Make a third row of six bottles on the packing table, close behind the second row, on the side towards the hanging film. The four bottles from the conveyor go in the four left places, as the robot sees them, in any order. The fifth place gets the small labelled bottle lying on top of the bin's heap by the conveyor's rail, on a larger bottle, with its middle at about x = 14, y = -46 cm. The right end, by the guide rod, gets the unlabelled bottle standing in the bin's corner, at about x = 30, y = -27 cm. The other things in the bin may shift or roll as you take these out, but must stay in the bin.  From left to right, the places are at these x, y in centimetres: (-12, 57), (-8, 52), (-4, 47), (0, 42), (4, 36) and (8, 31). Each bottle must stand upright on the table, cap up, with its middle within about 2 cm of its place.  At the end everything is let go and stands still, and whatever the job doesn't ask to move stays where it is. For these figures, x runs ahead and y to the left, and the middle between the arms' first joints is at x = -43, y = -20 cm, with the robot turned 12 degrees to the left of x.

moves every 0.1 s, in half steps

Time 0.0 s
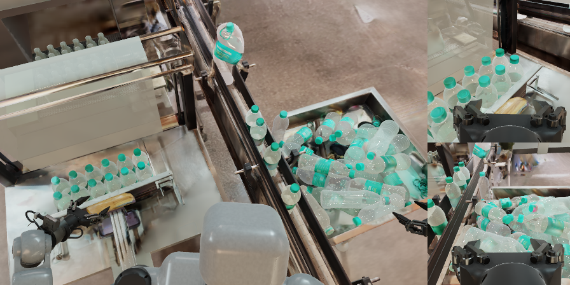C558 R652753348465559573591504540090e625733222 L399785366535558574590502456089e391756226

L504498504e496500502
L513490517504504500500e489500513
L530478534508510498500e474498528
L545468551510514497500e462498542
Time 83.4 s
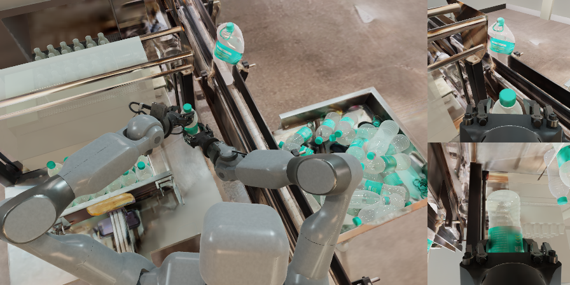C558 R476764432453541578414498449058e571671335 L478733431529558576593500464059e400669307

L504504508
L504504508
L504504508
L504502504
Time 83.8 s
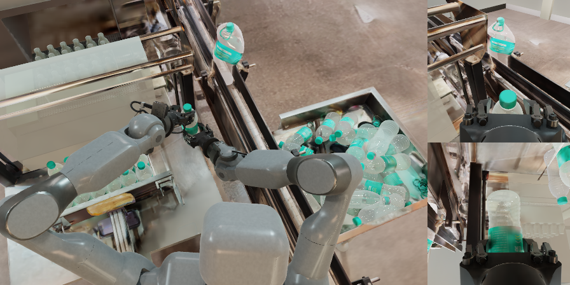C558 R476764432453541578414498449058e571671335 L478734433529558576593500464059e401669309

L504502504502500500489
L504502506502500500489
L502506506500500500492
L502506508
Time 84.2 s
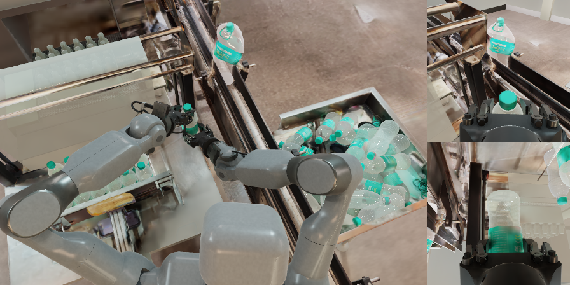C558 R476764432453541578414498449058e571671335 L479735434529558576593500464049e402669310

L504504508
L504504506
L502502504
L502500502500500500460
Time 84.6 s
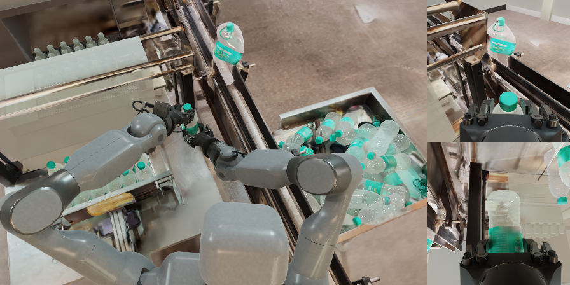C558 R476764432453541578414498449058e571671335 L479736435529558576593500464049e402669311

L502498500500500500460
L502498500500500500462
L500500500500500500471
L500500500500500500471
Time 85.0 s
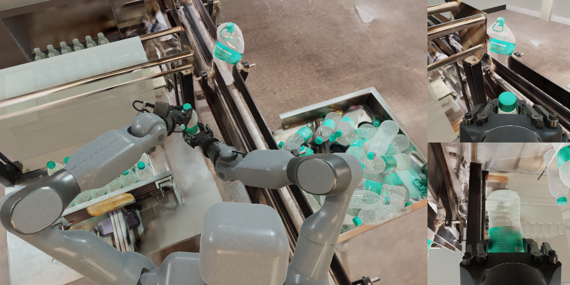C558 R476764432453541578414498449058e571671335 L479736435529558576593500464030e402669311

L500500500500500500471
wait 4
R500500500500500500533
R500500500500500500533
R500502500500500500528
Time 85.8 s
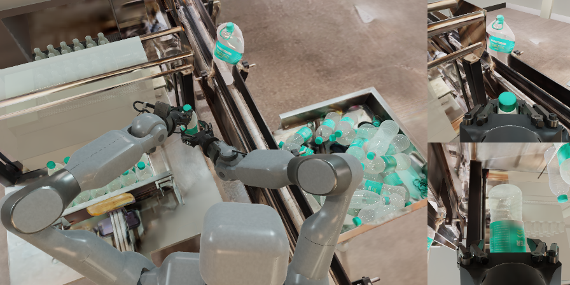C558 R476763433453540579414498449084e571671334 L479737434529559575593500464030e402669312

R500508498500500500511 L500492504
R500508496 L500492504
R500510496 L500492502
R500508498 L500494500
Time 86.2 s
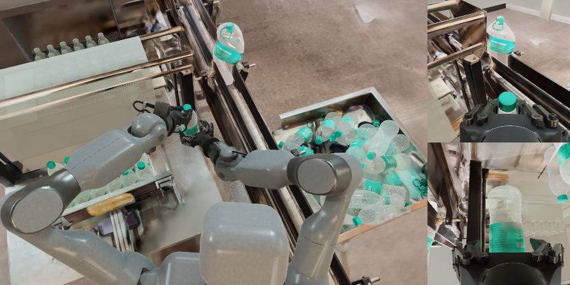C558 R476763433453540579414498449089e571670334 L479736435529558576593500464030e402669312

R500504498 L500494500
R513474477
R527446454
R537414442e586472433
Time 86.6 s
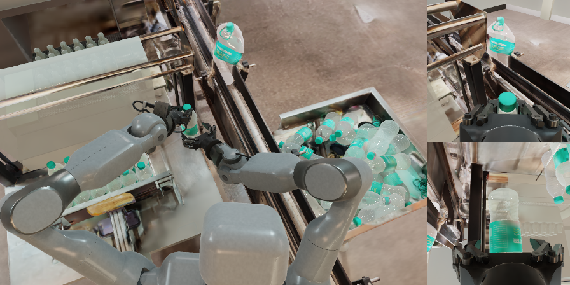C558 R479759426454542578414499449089e575667329 L479736435529558576593500464030e402669311

R540404437e597478422
R524432460
R507466488
R502492500
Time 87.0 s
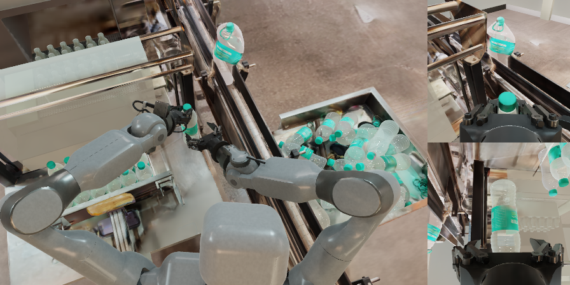C558 R483749420453541578414499449089e586665321 L479736435529558576593500464030e402669311

R500494500
R500494500
R500494500
hold
hold
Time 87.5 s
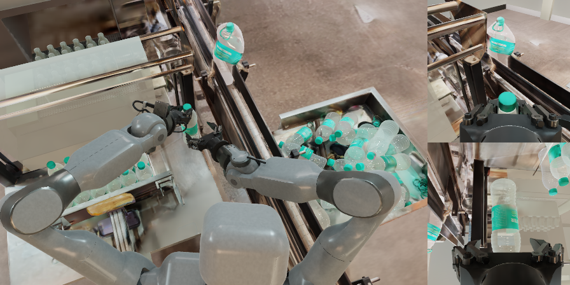C558 R483748420453540579414498449089e586665320 L479736435529558576593500464030e402669311

hold
hold
L480500507500496500490e498500496
L427498524502488500490e489502483
L356498541506476500490e476508467
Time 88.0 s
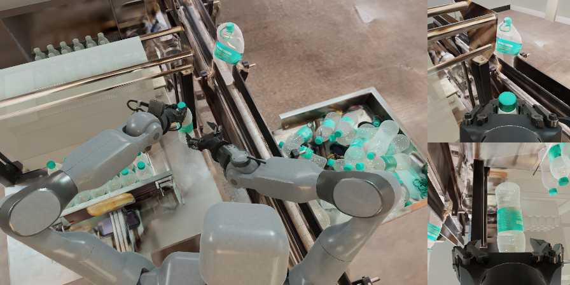C558 R483748420453540579414498449089e586665320 L474735436527558577594500466030e402669310

L292502547508464500490e465512454
L258512535506460500490e461518446
L244522516504460500490e459522444
L251532497504462498490e461524446
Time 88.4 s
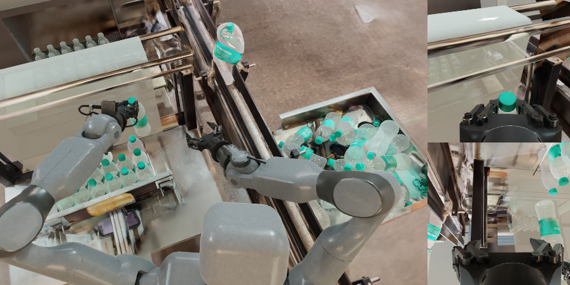C558 R483748420453540579414498449089e586665320 L422738443504553585600501495030e393673299

L284540481502466498490e467524452
L334542474500474498490e474520464
L401528480500486500490e485512479
L461510490e495504490
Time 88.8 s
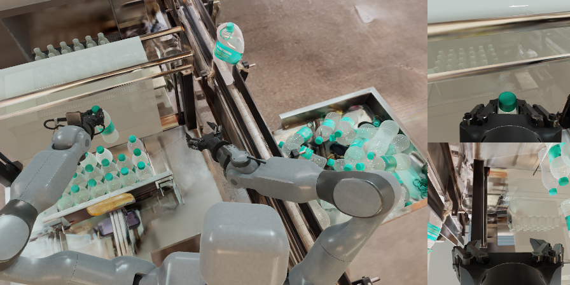C558 R483748420453540579414498449089e586665320 L394744439491553584599500511030e388677292

L494500498
hold
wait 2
L502506504500498500490e502498508
L503526516500496500490e506498528
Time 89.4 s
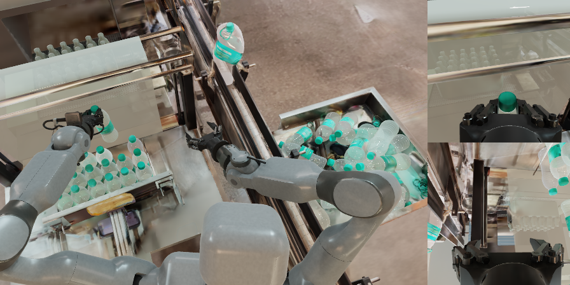C558 R483748420453540579414498449089e586665320 L393745440490552585599499512030e388677294

L506554528498492502490e509500554
L506582536498486502490e511506577
L508604538498482500490e514514593
L510626531496480498490e514524601
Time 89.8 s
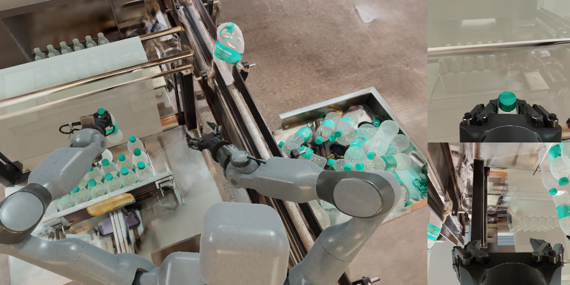C558 R483748420453540579414498449089e586665320 L393761447481552583597499523030e390679308

L507640520494478498490e514534605
L506644506492478498490e516542599
L506640492492478498490e516546591
L503626482492480500490e513546575
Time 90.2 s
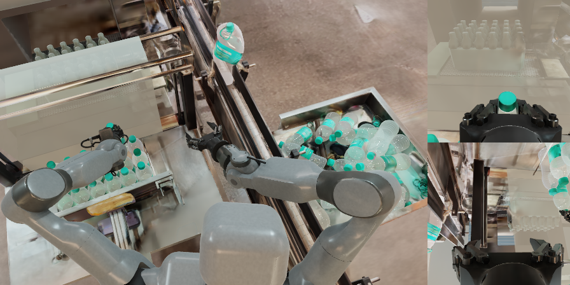C558 R483748420453540579414498449089e586665320 L393787448468555577592499539030e393686326

L503602478492484500490e510540558
L503564484494490498490e506526536
L502526494e503510516
L500504500
